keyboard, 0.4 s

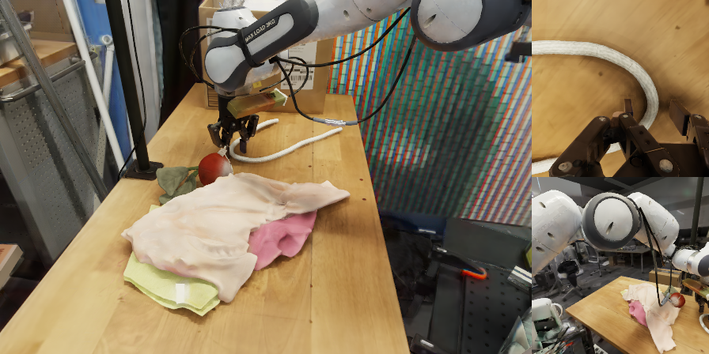R -64 478 811, 1 100 0, -79 1 -61, 45. Camera 496, 2 56 83, 100 -4 0

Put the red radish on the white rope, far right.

-
